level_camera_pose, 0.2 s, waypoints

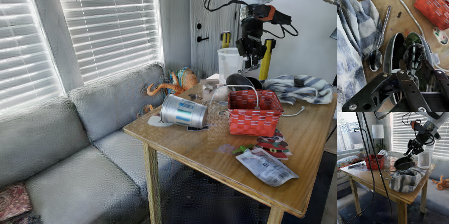R 290 236 753, -11 81 -58, -88 -35 -32, 30. Camera 346, -4 48 88, 100 7 0
R573559438489581442412465468030

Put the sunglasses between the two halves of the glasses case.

R571565438488582443412465467000
